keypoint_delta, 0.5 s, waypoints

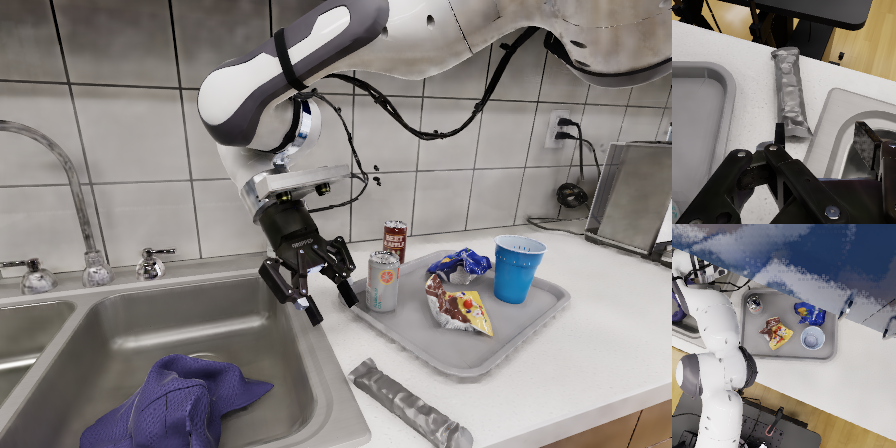R 2 248 388, 51 66 -55, -75 3 -66, 59. Camera 473, 0 31 95, 100 -2 0

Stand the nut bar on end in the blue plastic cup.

R532551489505498504503493492
